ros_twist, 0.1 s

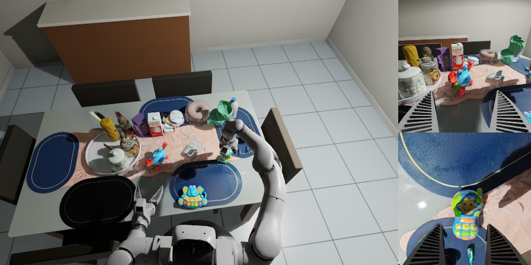R 651 -173 79, 19 -8 -98, 38 92 0, 86. L 341 262 191, 93 0 -36, 0 -100 -1, 119. Camera -91 -25 1380, 56 3 -83, 4 -100 -1

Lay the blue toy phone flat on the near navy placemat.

right_twist: {linear: {x: -0.004, y: -0.005, z: -0.011}, angular: {x: 0.00, y: 0.00, z: 0.00}}
right_gripper: {position: 0.087}
left_twist: {linear: {x: 0.000, y: 0.000, z: 0.000}, angular: {x: 0.00, y: 0.00, z: 0.00}}
left_gripper: {position: 0.119}
